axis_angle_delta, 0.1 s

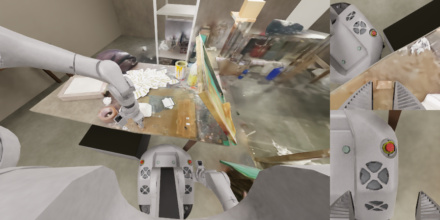R 42 -229 -330, 4 0 -100, -1 -100 0, 119. L 328 191 21, 0 0 -100, 66 75 0, 39. Base. Head 0 55. Camera 52 24 609, 57 -1 -82, -1 -100 1

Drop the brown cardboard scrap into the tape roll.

right position: 0.0 0.0 0.0; rotation: -0.38 0.82 -0.43 0.1
left position: 0.0 0.0 -0.3; rotation: 0.43 -0.89 -0.17 0.1; gripper: 3.8
base: 0.0 0.0 0.0
head: 0.0 -0.1
